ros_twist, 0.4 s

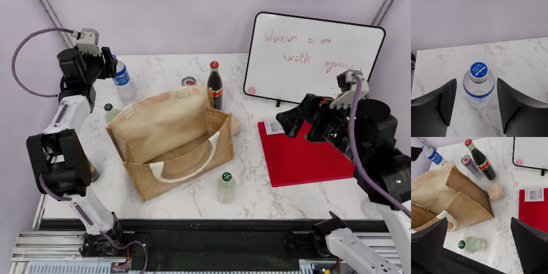R 228 -184 372, 85 41 -33, 25 -86 -45, 85. L 545 362 228, 96 -12 -24, -13 -99 1, 54. Camera -157 -1 970, 48 4 -87, 1 -100 -4

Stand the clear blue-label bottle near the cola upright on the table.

right_twist: {linear: {x: 0.000, y: 0.000, z: 0.000}, angular: {x: 0.00, y: 0.00, z: 0.00}}
right_gripper: {position: 0.085}
left_twist: {linear: {x: 0.033, y: -0.010, z: -0.015}, angular: {x: -0.01, y: 0.00, z: 0.00}}
left_gripper: {position: 0.054}
